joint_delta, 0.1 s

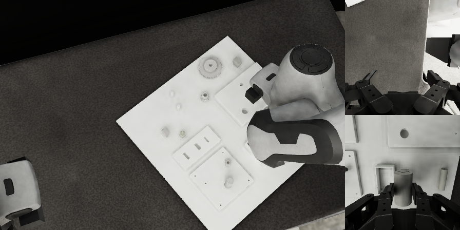R joints -12 6 6 -153 -5 155 -69, 403 -288 71, -6 -2 -100, 39 -92 0, 31. L joints 0 -41 1 -154 -1 112 45, 322 256 310, -3 -2 -100, -100 -3 3, 85. Camera 163 41 1033, 34 -11 -93, -30 -95 0

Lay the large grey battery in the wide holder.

R529485517492489468556469
